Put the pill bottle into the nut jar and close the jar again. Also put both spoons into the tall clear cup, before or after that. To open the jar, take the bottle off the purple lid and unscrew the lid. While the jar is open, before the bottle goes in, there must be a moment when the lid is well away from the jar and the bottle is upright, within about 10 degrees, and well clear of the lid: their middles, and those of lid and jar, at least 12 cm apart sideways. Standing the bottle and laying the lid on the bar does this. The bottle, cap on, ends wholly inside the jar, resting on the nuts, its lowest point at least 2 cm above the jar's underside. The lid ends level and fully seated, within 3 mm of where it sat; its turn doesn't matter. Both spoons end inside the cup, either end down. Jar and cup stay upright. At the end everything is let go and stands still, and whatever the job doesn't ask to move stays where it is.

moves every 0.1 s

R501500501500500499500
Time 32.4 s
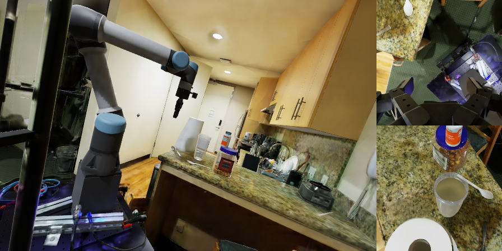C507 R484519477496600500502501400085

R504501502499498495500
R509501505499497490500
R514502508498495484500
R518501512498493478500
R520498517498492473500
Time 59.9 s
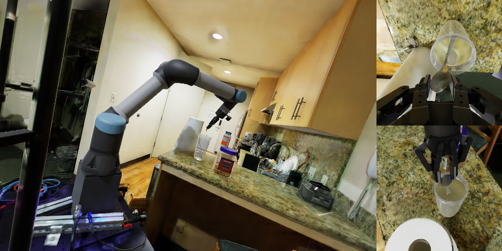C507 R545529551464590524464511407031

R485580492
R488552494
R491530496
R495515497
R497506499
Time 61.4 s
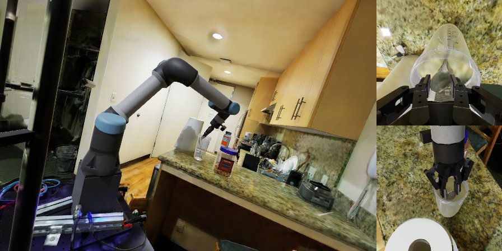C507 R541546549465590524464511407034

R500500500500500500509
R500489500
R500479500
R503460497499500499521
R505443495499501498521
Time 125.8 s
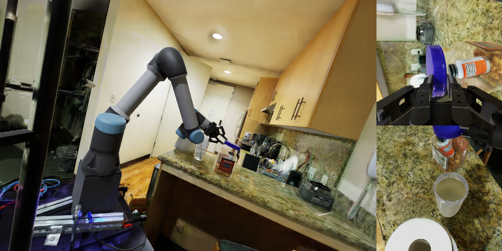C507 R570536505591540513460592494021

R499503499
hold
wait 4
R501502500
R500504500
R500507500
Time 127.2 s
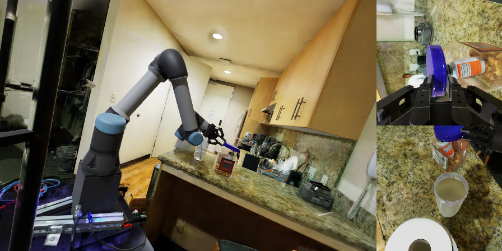C507 R569539505591540513460591494021

R493503500500499498490
R494504500501499495490
R496506500501500493490
R497508501501500492490
R497509501501500492490
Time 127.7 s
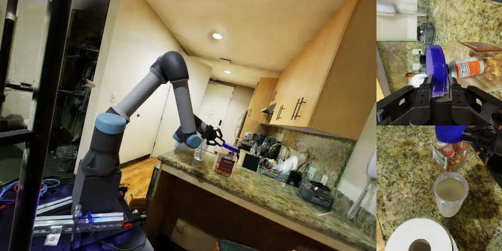C507 R568541504592536514464593495021

R497510501501500492490
R498508501501500494490
R498507501501500494490
R498507501501500494490
R498506500500500495490
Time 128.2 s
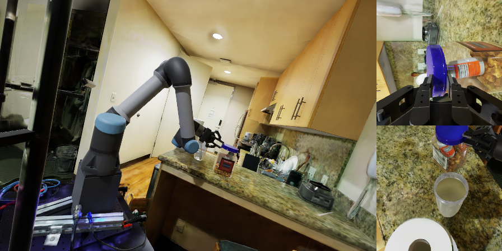C507 R567543504595529514471596496021

R499506501500500496490
R500506501
R500505501
R500505501
R501504501
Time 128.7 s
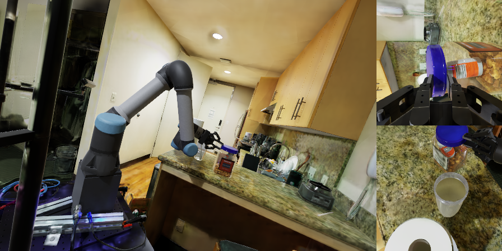C507 R567545504595527514473596496021

R501503501
R501503501
R501503501
R501502501
R501502501
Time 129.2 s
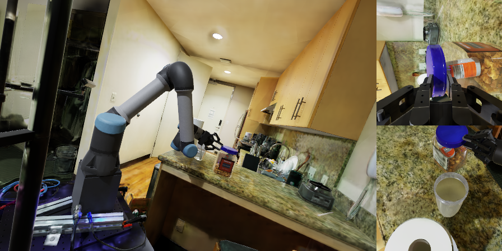C507 R567547504595527514473596496021

R502502501
R502501501
R502502501
R502502501
R502502501
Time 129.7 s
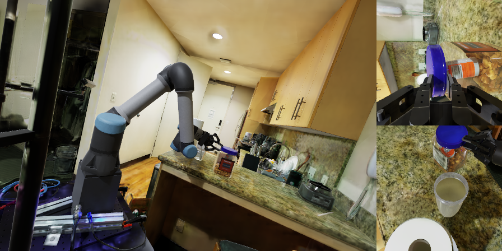C507 R567548504595527514473596496021

R502501501
R502501501
hold
hold
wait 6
R499501503500504499490
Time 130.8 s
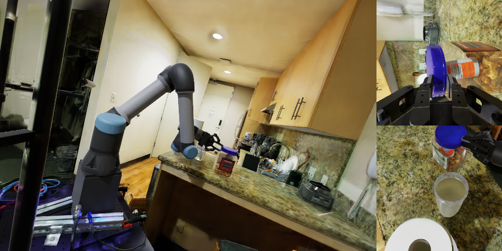C507 R568548505595526514474596496021

R498501505500509499490
R498501507500513499490
R497501509500516499490
R497501510500518500490
R497501511500519500490
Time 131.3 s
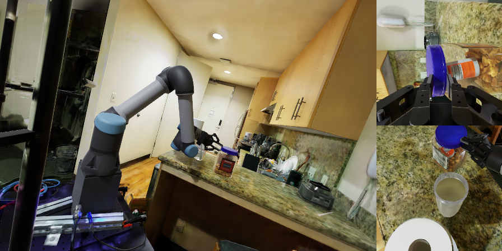C507 R567548506597525501475597499021

R498501511500519500490
R498501511500519500490
R498501511500519500490
R498501511500519500490
R499501511500517500490
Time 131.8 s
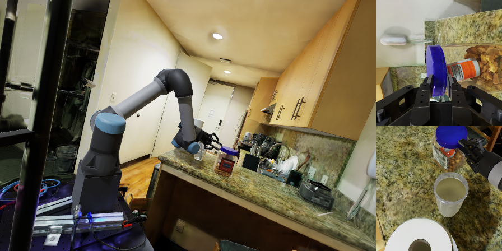C507 R567548509595525481475597505021

R499501510500515500490
R499501508500511500490
R499501505500507500490
R499501504500504500490
R499501502
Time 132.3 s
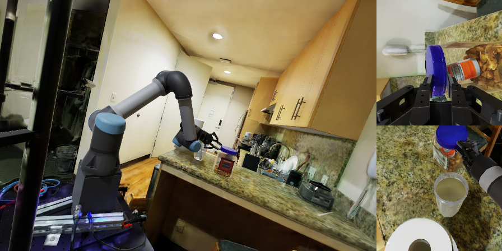C507 R567548511592525471476597507021

R499500502500500500514
R499500502500500500507
R499500501500500500507
R499500501500500500507
R496499502
